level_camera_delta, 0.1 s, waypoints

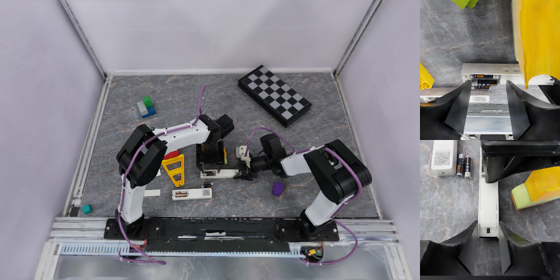R 71 929 373, -90 44 -1, -1 0 100, 29. L -22 913 383, 0 100 0, 100 0 2, 52. Camera 953, -2 87 49, 100 3 0

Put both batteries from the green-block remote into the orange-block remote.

R500501498498500499489 L494488493498502502470
